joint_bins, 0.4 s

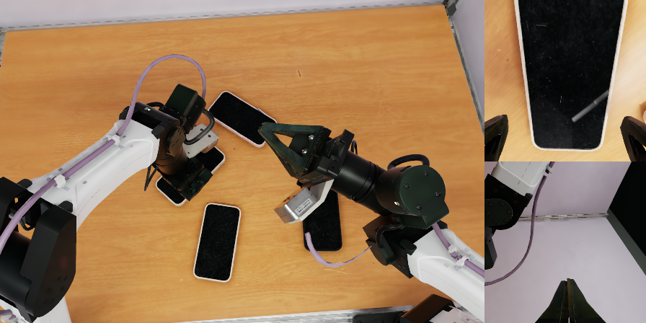R joints 29 70 30 60 -32 -82, 273 -55 341, 45 85 29, -16 -24 96, 0. L joints -30 116 82 -53 0 15, 330 108 41, 4 -2 -100, -72 -70 -2, 92. Camera 58 -6 816, 35 -2 -94, -7 -100 -1

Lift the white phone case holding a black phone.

128 129 128 128 128 128 0 127 135 128 129 127 127 255
